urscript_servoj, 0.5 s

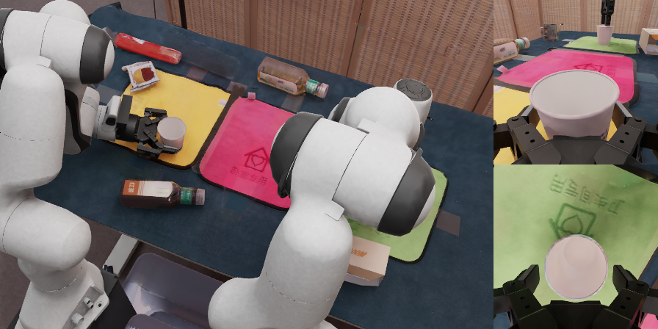R joints -7 14 -1 -133 0 147 107, 519 -325 93, 0 0 -100, -34 94 0, 80. L joints 2 37 22 -134 -90 92 124, 462 210 44, 33 -91 -25, -94 -34 0, 79. Camera -244 -294 1226, 50 21 -84, 39 -92 0
servoj([-0.1281, 0.2428, -0.0106, -2.3171, -0.0021, 2.5580, 1.8670]) # right
rq_move(16) # right
servoj([0.0277, 0.6375, 0.3819, -2.3439, -1.5733, 1.6066, 2.1571]) # left
rq_move(18) # left

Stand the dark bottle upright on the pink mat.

servoj([-0.1259, 0.1581, -0.0090, -2.3029, -0.0037, 2.4585, 1.8716]) # right
rq_move(0) # right
servoj([0.0569, 0.6164, 0.4226, -2.3491, -1.5113, 1.5775, 2.1501]) # left
rq_move(0) # left
